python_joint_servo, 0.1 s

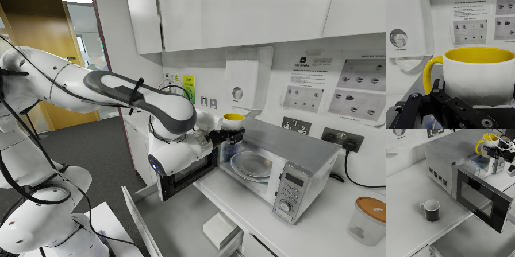R joints -46 -19 11 -140 136 135 42, 553 -270 344, 100 -9 2, -9 -100 -4, 81. Camera 44 -541 593, 66 63 -42, 68 -73 -3
arm.servo_j([-0.802, -0.335, 0.199, -2.448, 2.369, 2.362, 0.737])
arm.gripper.move(0.081)

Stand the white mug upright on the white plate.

arm.servo_j([-0.810, -0.268, 0.195, -2.498, 2.425, 2.262, 0.613])
arm.gripper.move(0.041)
